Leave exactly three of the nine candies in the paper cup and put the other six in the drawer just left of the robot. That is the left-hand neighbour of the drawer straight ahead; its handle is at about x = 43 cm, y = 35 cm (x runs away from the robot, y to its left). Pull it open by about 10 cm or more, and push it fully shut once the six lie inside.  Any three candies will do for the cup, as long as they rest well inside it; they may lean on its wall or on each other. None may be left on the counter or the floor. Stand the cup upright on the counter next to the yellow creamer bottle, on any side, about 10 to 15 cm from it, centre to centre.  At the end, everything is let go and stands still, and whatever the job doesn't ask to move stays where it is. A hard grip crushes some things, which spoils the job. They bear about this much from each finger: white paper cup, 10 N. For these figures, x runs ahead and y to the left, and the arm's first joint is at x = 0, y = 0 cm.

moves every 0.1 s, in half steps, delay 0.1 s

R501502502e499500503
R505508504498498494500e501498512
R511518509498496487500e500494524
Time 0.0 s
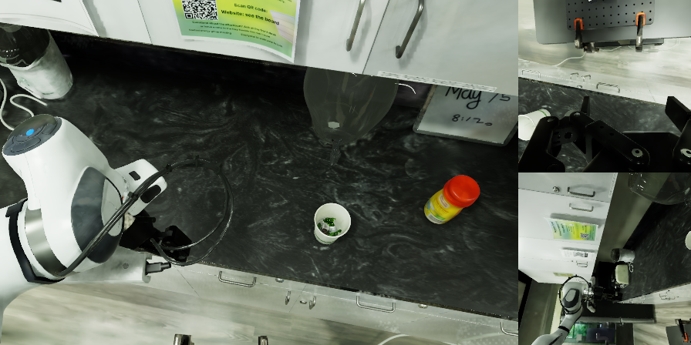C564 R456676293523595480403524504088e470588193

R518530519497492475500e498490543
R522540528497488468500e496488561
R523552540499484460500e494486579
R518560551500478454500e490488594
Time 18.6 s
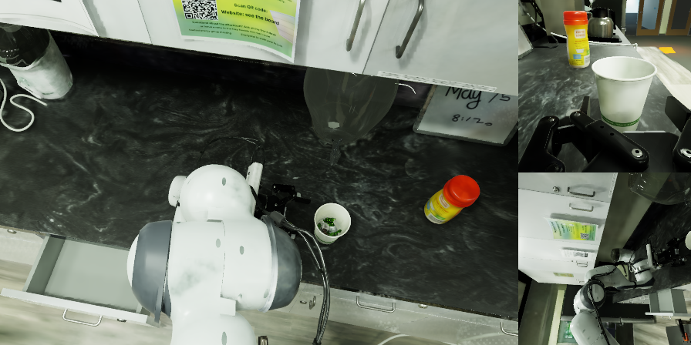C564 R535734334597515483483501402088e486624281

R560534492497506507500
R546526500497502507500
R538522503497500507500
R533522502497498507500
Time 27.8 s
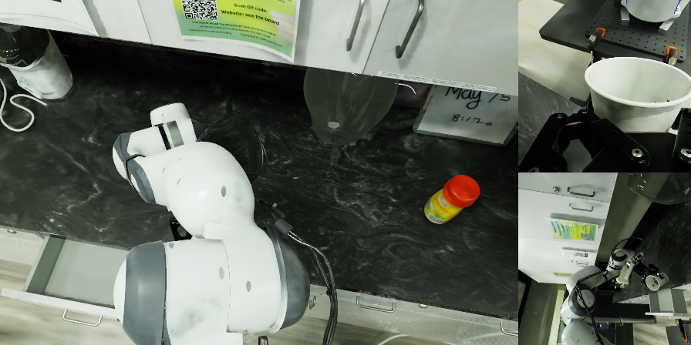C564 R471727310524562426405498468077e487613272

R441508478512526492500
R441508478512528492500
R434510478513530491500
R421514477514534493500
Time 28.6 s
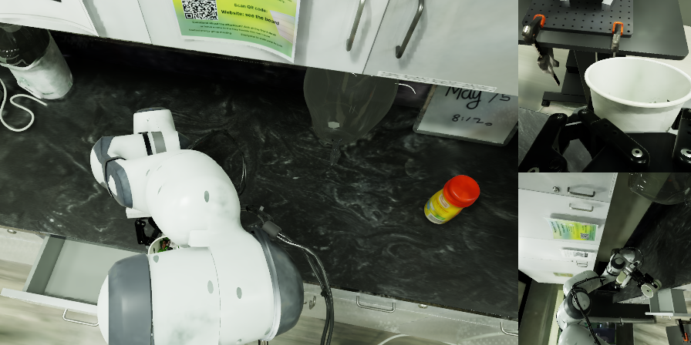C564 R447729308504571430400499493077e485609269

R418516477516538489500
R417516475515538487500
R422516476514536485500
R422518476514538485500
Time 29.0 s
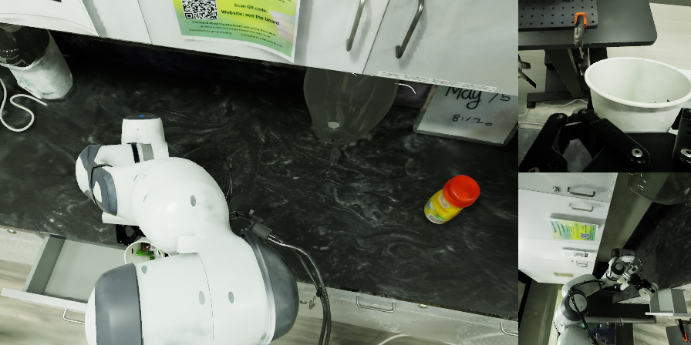C564 R433731307493576436401499510077e483606266

R421522477516540484500
R431520477513536484500
R431522477513538484500
R426524478515542483500
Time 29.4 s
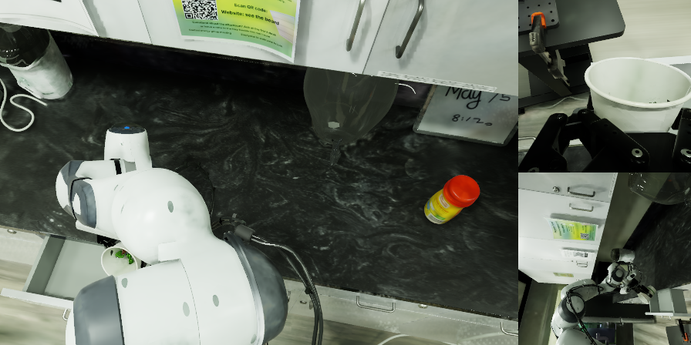C564 R420734305485581443404501527077e480604264

R440522481511536485500
R439526479512540482500
R433528481512544479500
R451522483509536482500
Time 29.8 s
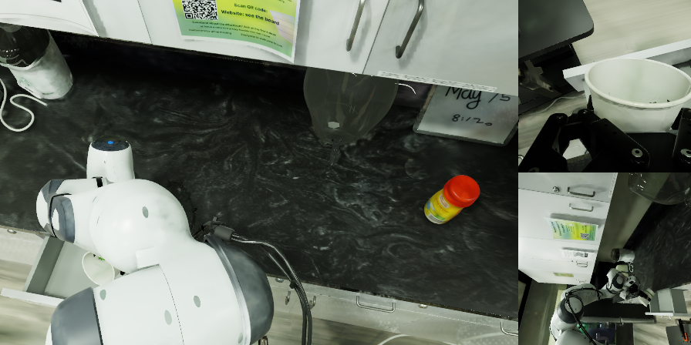C564 R408737304479585453410502544077e476602263

R449526479509538482500
R447530483511544480500
R445536484513550476500
R446542482512552475500
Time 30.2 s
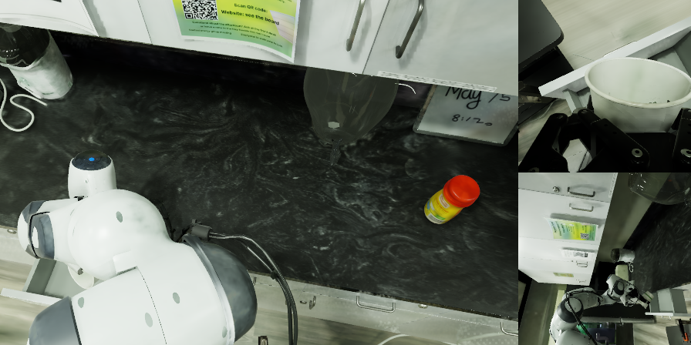C564 R398741304476589462421504561077e472602262

R456544482511554473500
R467548484511554473500
R489568491513540469500
R504586495517524464500
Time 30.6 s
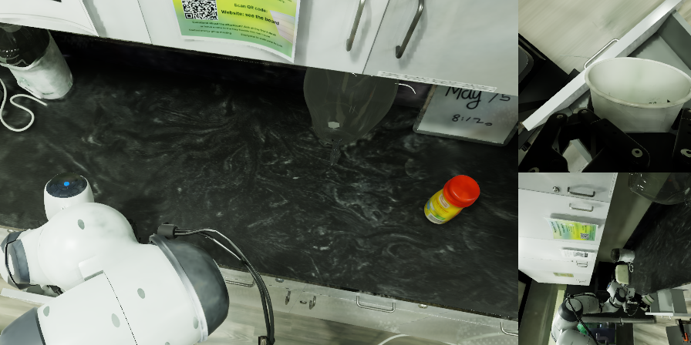C564 R389746302477594474439507579077e464603262

R510598498517514464500
R509608506517508464500
R507612517516506467500
R507608527514506468500
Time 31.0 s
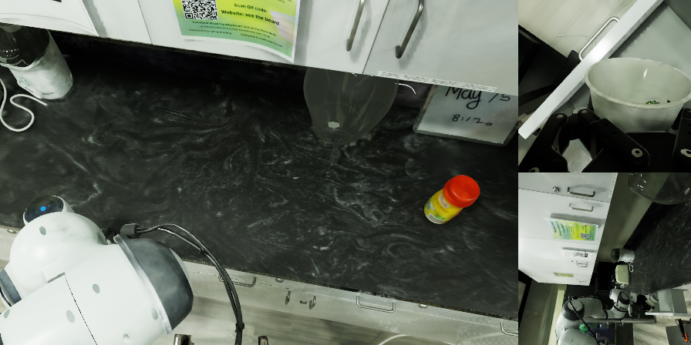C564 R390757302491598484445509583077e454606263

R504606527516504467500
R503602525516504467500
R501590519516504470500
R501580516515504473500
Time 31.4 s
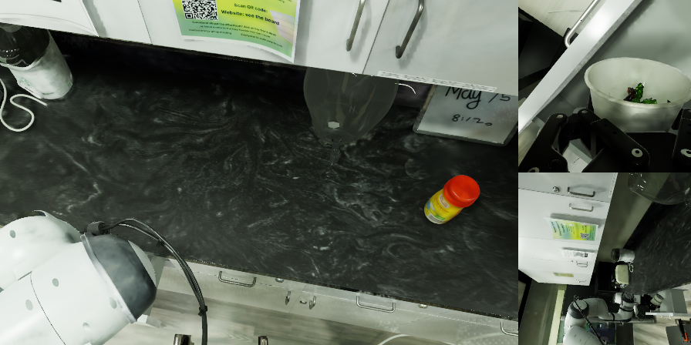C564 R390769304504600491447510584077e443613265

R504570517513502474500
R508560519512502475500
R511554516511502478500
R515546514510502479500
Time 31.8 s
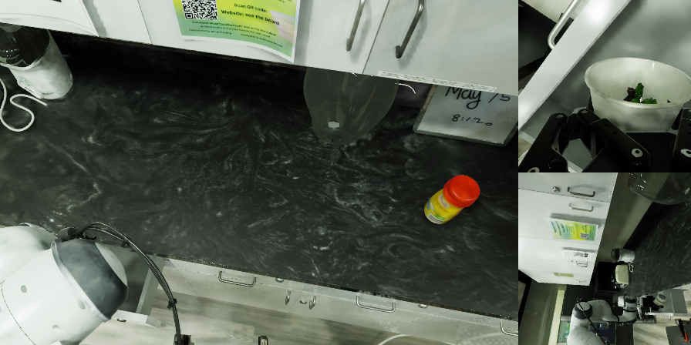C564 R389777306513599497448509585077e434619264

R517536510506502481500
R518532512508502477500
R517530515511502473500
R516530516512502472500
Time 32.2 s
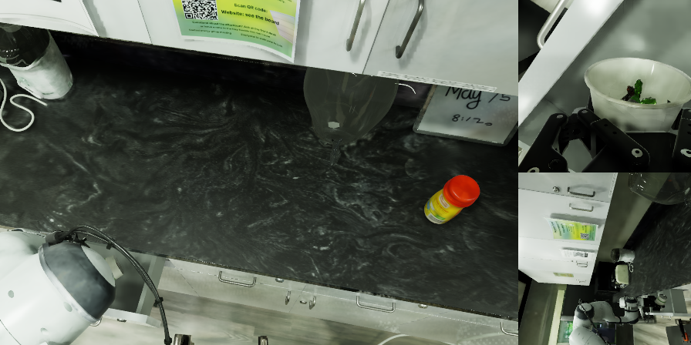C564 R389780307518598500449509585077e429622263

R513524515514502471500
R515520514514502471500
R516516513511502478500
R516514513509502482500
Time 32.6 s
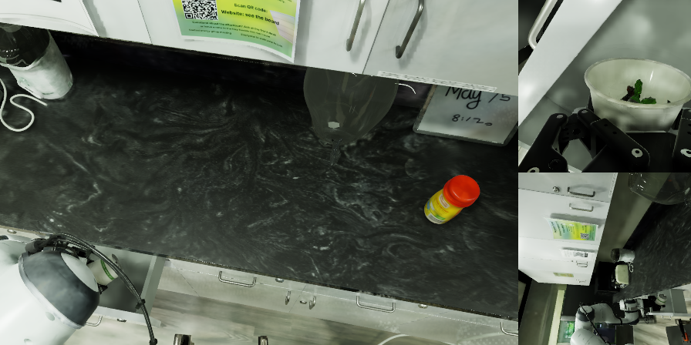C564 R388781307527596504450510586077e425624261

R520514511505502487500
R522514511506502488500
R521516510505502489500
R522516507505502489500
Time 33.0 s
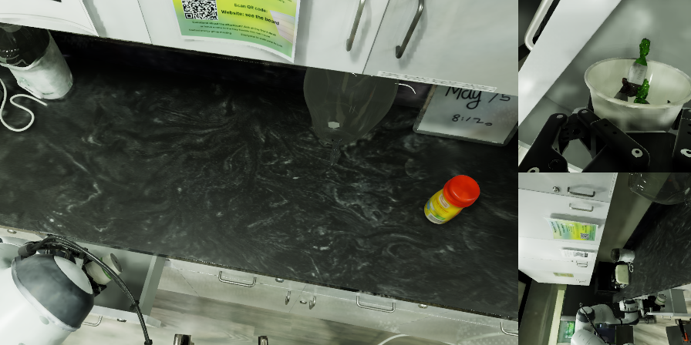C564 R388781308529596506450510586077e423625260

R515514504503500491500
R508510502503500493500
R501504502
hold
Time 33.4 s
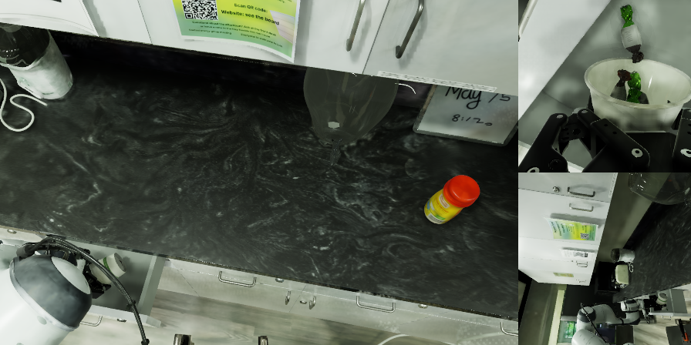C564 R391783309533594507451511587077e422626260

hold
hold
hold
hold
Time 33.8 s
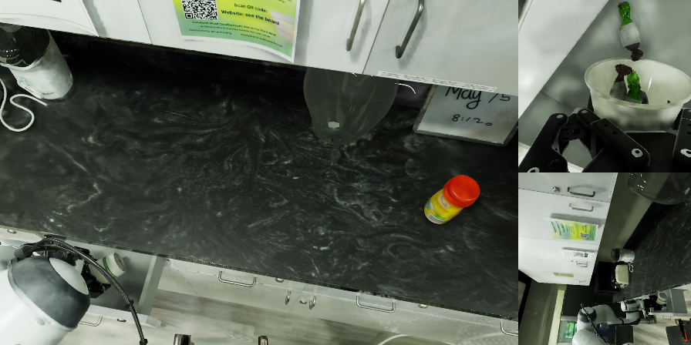C564 R390783309534594508451510587077e421627260

hold
hold
hold
hold
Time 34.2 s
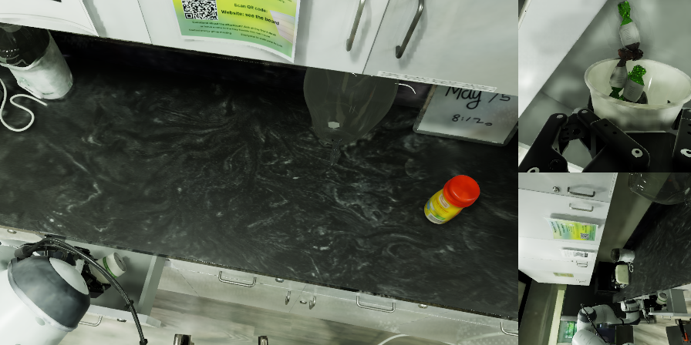C564 R390783309534594508451510587077e421627260

hold
R502498499501500497500
R500496500503500493500
R499496503505500489500
R495494506508500487500
R499498503505500494500
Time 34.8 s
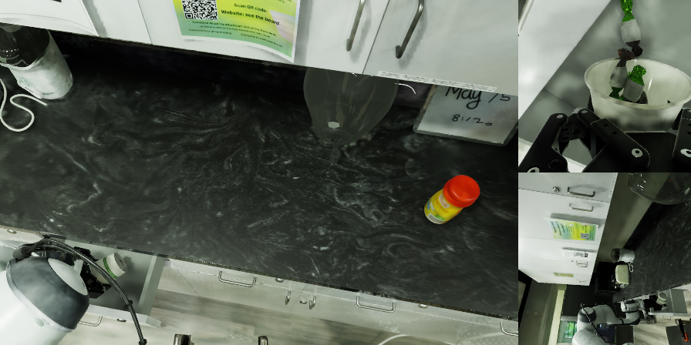C564 R391783309536593508451511587077e421627259

R506504501503500501500
R512508499499500506500
R518510497496500508500
R518510495496500512500
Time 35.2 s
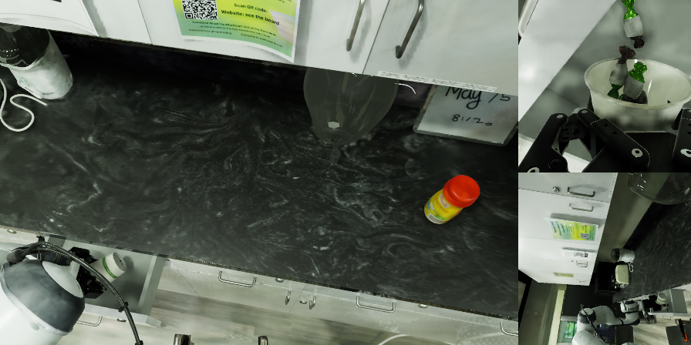C564 R392782309538592509452511587077e420627258

R517508493493500515500
R512504492495498513500
R506500491495496511500
R498496490496496508500
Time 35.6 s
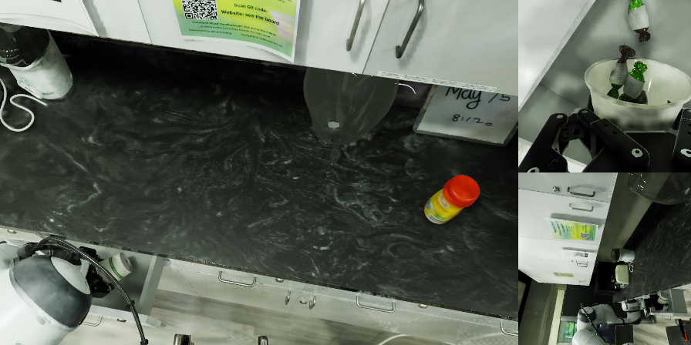C564 R395784309535593508452511587077e422627260

R492494488497496507500
R492494488497496507500
R493494490497496507500
R497496492496498505500
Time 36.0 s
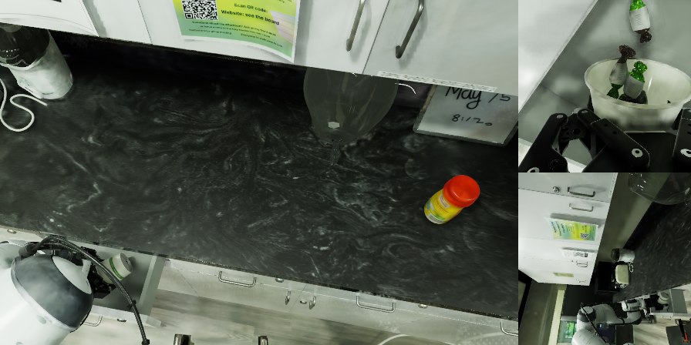C564 R395784309534594507452511587077e422626260

R499496496
hold
hold
hold
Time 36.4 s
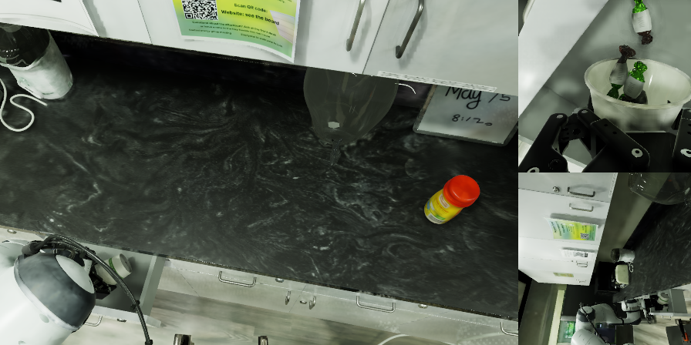C564 R394783308532594507451511586077e423625260

hold
hold
hold
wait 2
R499500503504500492500
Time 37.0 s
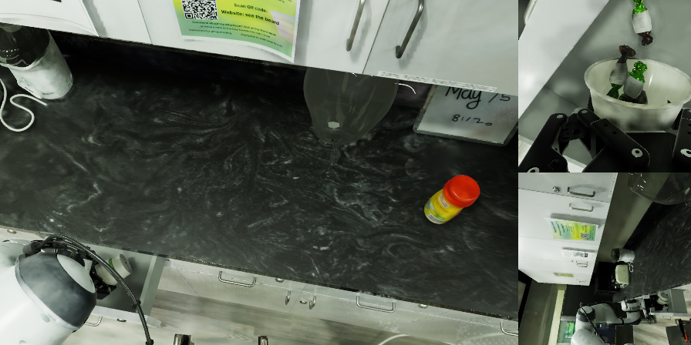C564 R394783308532595506451511586077e423625260

R497496507510500486500
R498492511514500478500
R498490518518500470500
R503496518514500481500
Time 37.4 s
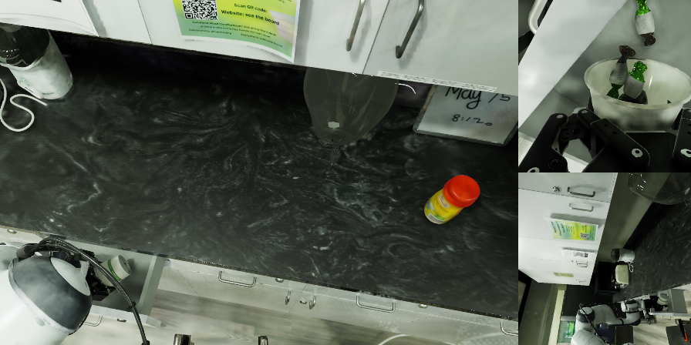C564 R394782307536593507451512586077e422625259

R506504515508500494500
R516510516504502502500
R522514514500502507500
R523514508496502512500
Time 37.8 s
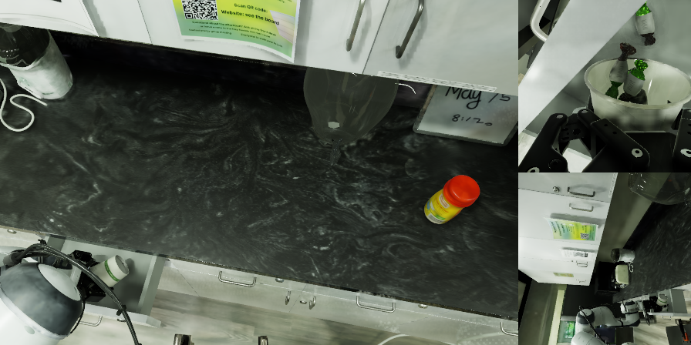C564 R394782307538592509451512587077e420625257

R519512504495500513500
R513508501495500511500
R506502498497498507500
R501496497
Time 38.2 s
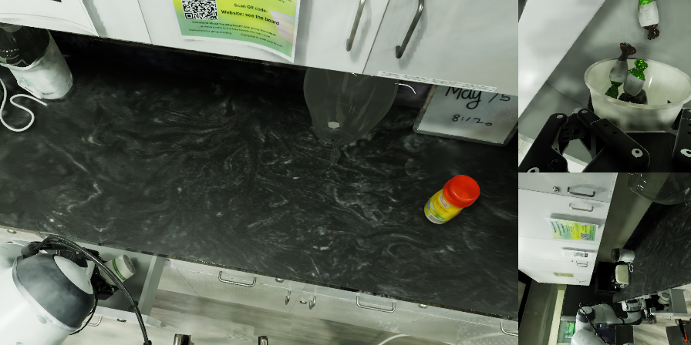C564 R397784308533594506452511587077e423625260

R498494497
R499494498
R500494500
R501496502
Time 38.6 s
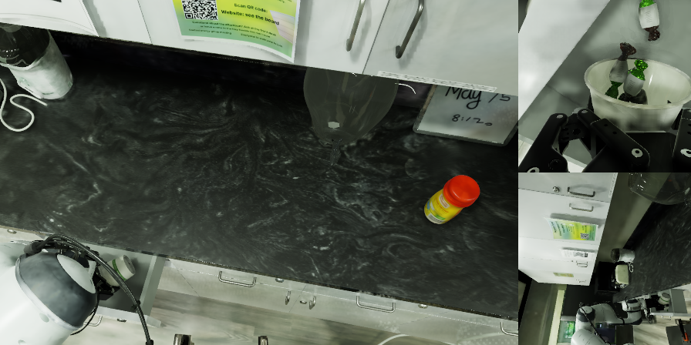C564 R397784308532595506451511586077e424625261

R503496501
hold
hold
hold
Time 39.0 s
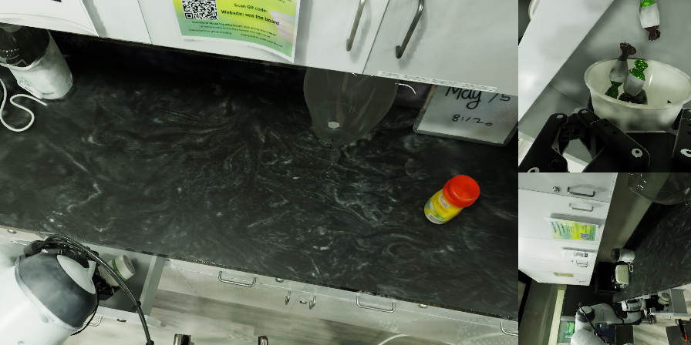C564 R397783307532595506451511586077e424624260

hold
hold
hold
hold
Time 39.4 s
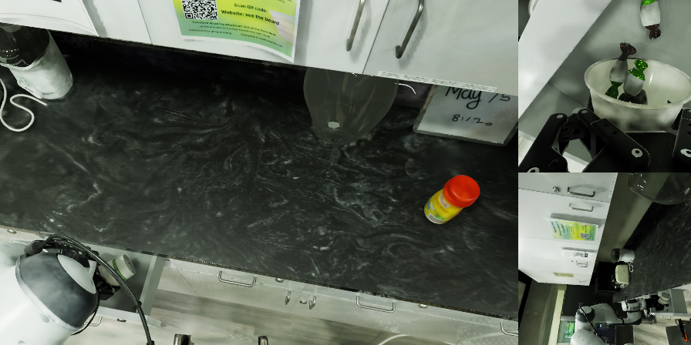C564 R397783308532595507450511586077e424624260

hold
R498498504506502491500
R497492509512502479500
R495488513518502470500
R492486520523502462500
R491496516514502481500
R495510511502502499500
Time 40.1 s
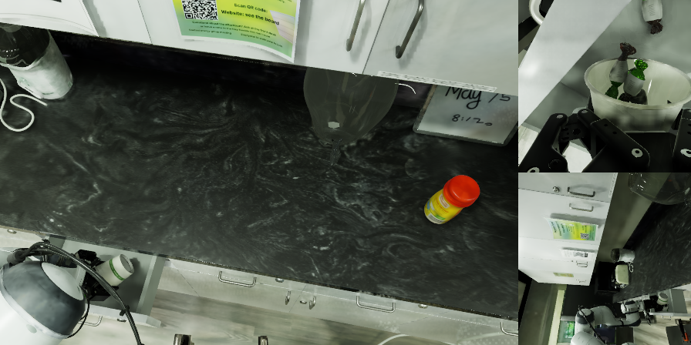C564 R397781307541590512451511587077e421624257

R506520508491502516500
R511526505485504525500
R510522498485502520500
R505512494489502512500
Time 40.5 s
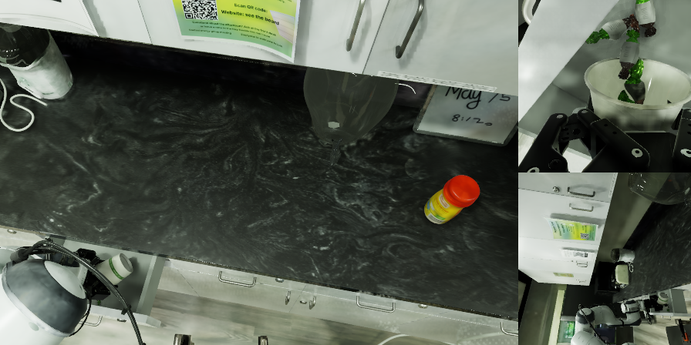C564 R397782309536593510451510587077e422625258

R499504491495500506500
R492500488
R492498488
R494498492
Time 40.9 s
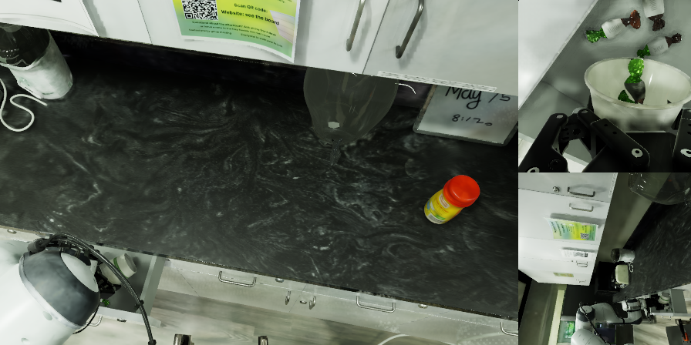C564 R397784309532594508451510586077e424624261

R497498495
hold
hold
hold
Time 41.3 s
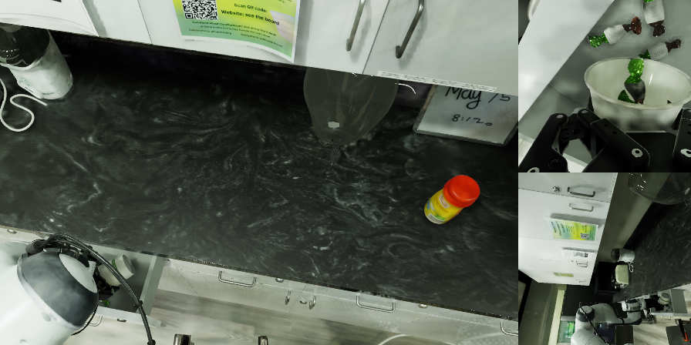C564 R396783307531595507451510586077e424624261

R505500504
R505500504
R505500504
hold
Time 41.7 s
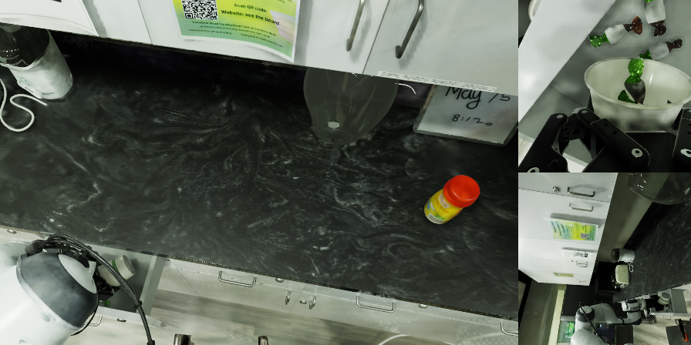C564 R397783307532595507451511586077e424624261

hold
hold
hold
R499496506506500488500
R498490511513500476500
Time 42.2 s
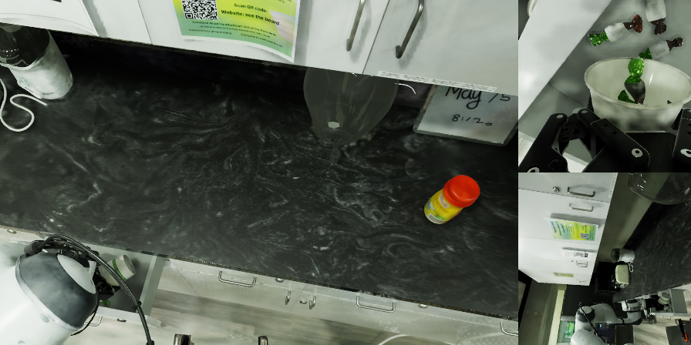C564 R397783308532594507450510586077e423624260

R495484513519502465500
R486482519525502458500
R490496517516502477500
R499512516507502495500
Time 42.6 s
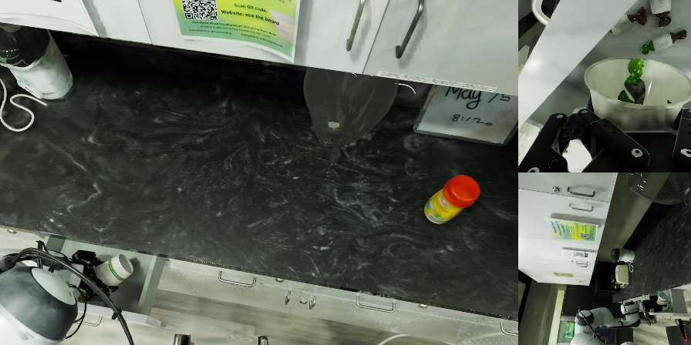C564 R397780307544589512451512587077e419624255

R515524514498502511500
R523526516493504517500
R522526507490502521500
R517520496487500524500
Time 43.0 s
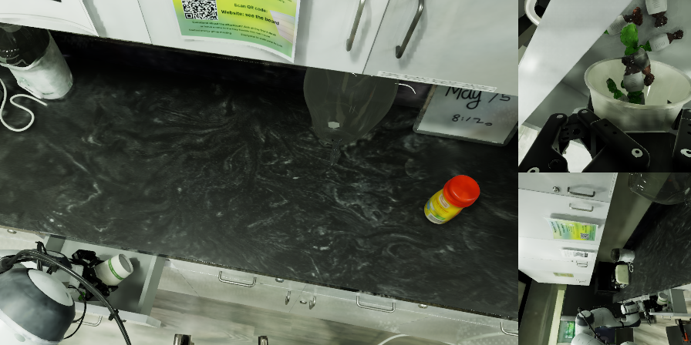C564 R398781308542590512452510587077e419625255

R508514487488500521500
R503506486490500514500
R496500488492500510500
R492498488495500506500
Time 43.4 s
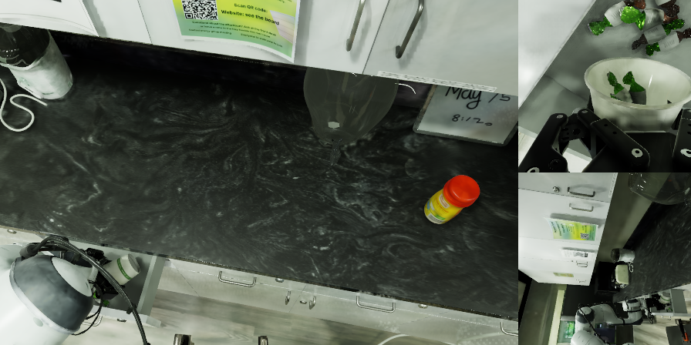C564 R400784308534594508451510587077e423624259

R490498490496500505500
R493500493
R494502495
R497502495
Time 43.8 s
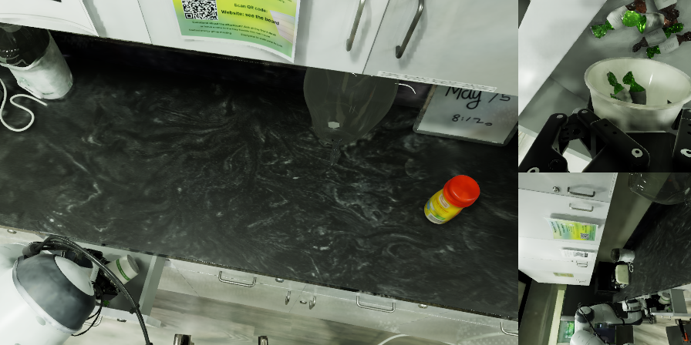C564 R400783308533594508451510586077e424624260

hold
hold
hold
hold
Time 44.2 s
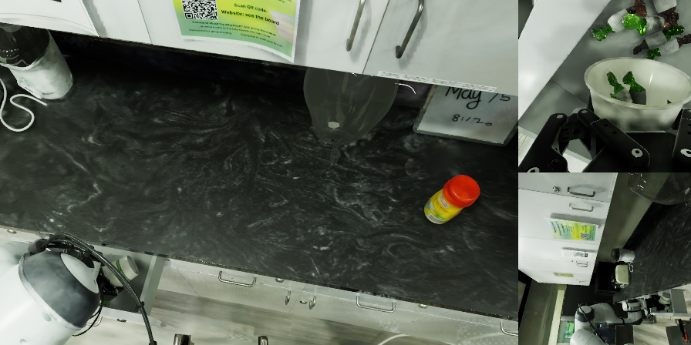C564 R399784307532595506451511586077e425623261

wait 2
R500494507508500487500
R499490513515500475500
R497484517522500465500
R493482525528500459500
R498494521517502476500
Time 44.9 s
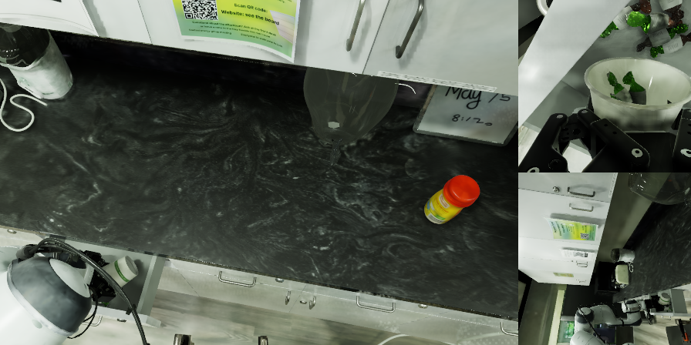C564 R400782306539591510451512586077e423623258

R507508517508502494500
R519518516500502507500
R523518518500504507500
R522516511495502511500
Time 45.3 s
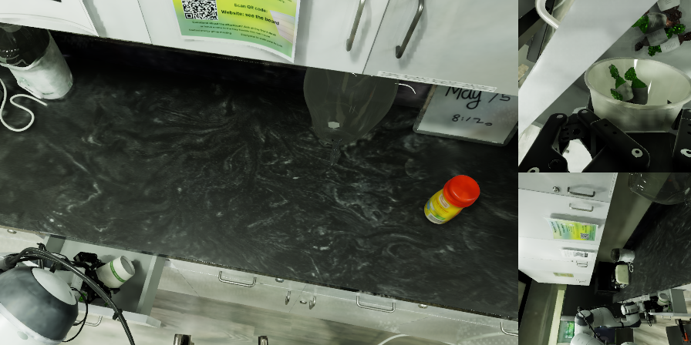C564 R399781307543590512452511587077e420624256

R518514505495500513500
R515512497491498516500
R513510491490498517500
R510504493492500513500
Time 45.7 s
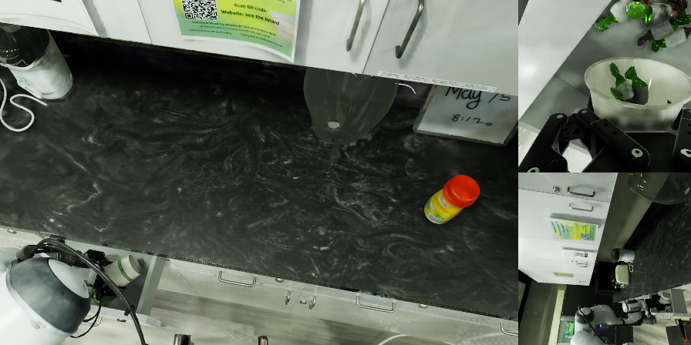C564 R402783307536593509451511587077e423624259

R505500494494500509500
R501496497
R497496495
R497498495
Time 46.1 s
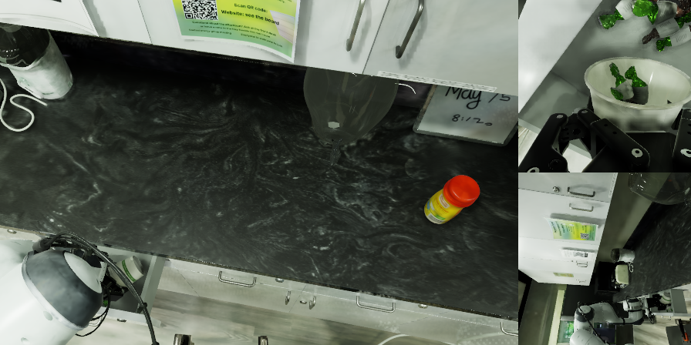C564 R403784307532594507450511586077e426623261

R498500497
hold
hold
hold
